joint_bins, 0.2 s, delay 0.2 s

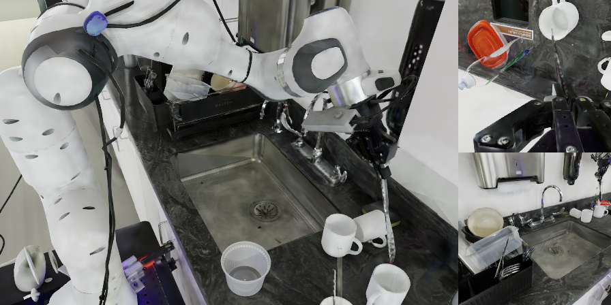R joints 2 -4 -13 -117 -34 129 2, 588 -196 313, 25 -47 -85, 0 88 -48, 4. Camera 34 -601 809, 36 72 -59, 90 -44 1

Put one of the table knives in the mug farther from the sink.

124 141 124 117 118 152 139 0
